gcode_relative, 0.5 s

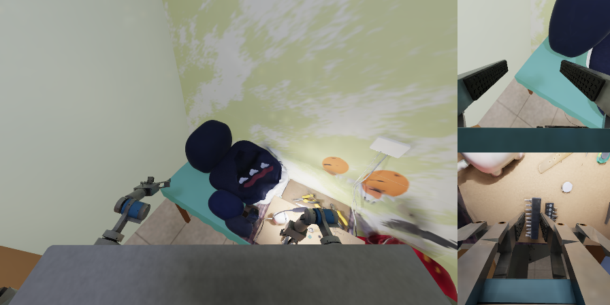R 289 -312 38, 0 1 -100, -51 -86 -1, 29. L 570 403 223, 75 1 -67, 2 -100 0, 93. Base. Camera 51 -1 1011, 69 0 -73, 0 -100 -1

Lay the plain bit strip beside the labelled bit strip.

T1 G91 G1 X-3.3 Y12.2 Z-5.2 A-0.1 B0.1 C0.7 S10.9
